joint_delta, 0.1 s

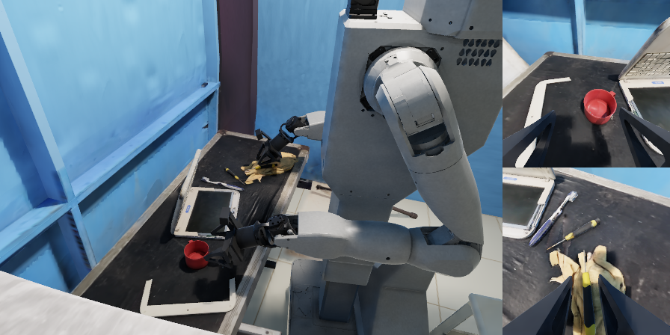R joints 38 -23 -5 129 -17 -46 4, 361 -276 64, 67 15 -73, 23 -97 1, 36. L joints -32 3 3 -125 5 27 0, 436 251 110, 92 1 -40, 2 -100 0, 89. Camera 234 882 824, 11 -82 -56, -99 -14 0

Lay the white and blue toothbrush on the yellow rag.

R433558539488494438429502
